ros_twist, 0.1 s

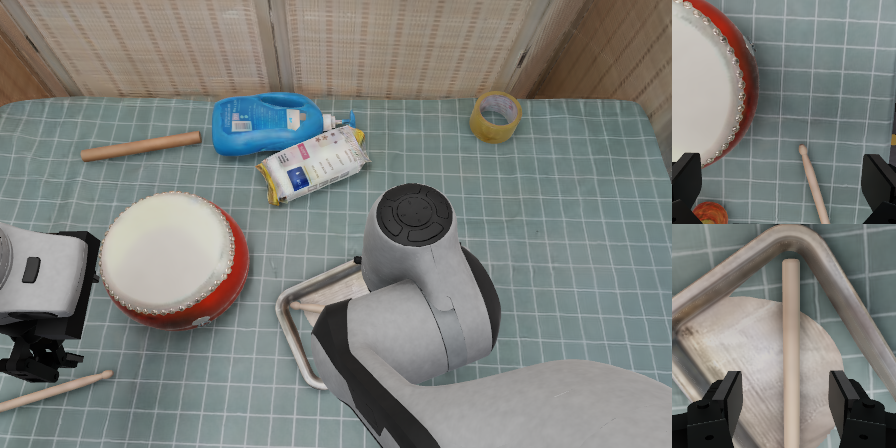R 403 -124 144, 2 -3 -100, -99 14 -3, 47. L 332 248 319, 2 -3 -100, -100 0 -2, 85. Camera 214 -44 869, 40 0 -92, 1 -100 0

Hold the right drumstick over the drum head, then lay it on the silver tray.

right_twist: {linear: {x: -0.004, y: -0.001, z: 0.001}, angular: {x: 0.00, y: 0.00, z: 0.00}}
right_gripper: {position: 0.046}
left_twist: {linear: {x: 0.000, y: 0.000, z: 0.000}, angular: {x: 0.00, y: 0.00, z: 0.00}}
left_gripper: {position: 0.085}
